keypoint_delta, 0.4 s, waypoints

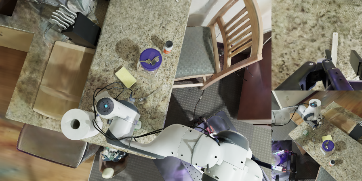R -120 1106 66, 0 100 0, -24 0 -97, 34. Camera 1166, 0 99 17, 100 0 0

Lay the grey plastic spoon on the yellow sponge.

R501552499501499505498499497
